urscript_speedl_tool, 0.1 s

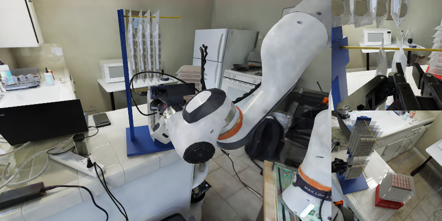R -9 223 601, -24 -1 97, 97 -1 24, 21. Camera 466, 0 42 91, 100 0 0

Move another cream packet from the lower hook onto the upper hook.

speedl(in_tool([0.000, 0.002, 0.031, 0.00, 0.00, 0.00]), a=5)
rq_move(193)
